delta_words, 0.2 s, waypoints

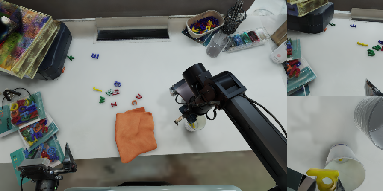R 164 616 181, -3 100 6, 82 -1 58, 21. L -300 638 64, -9 20 98, 99 -3 10, 88. Camera 755, 0 93 37, 100 0 0

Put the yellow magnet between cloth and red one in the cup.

R right 28 down 6 near 14 tipnear 3 ccw 1 tipright 2 close 5 L right 0
